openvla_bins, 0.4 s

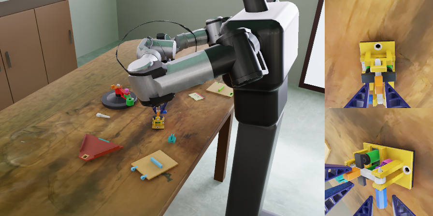R 3 4 1425, -4 97 -24, 2 24 97, 23. L -16 16 1377, 0 85 52, -100 -2 3, 19. Camera 788, 0 -86 -51

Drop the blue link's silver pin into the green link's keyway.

129 99 151 136 126 132 57 128 108 116 128 128 128 48
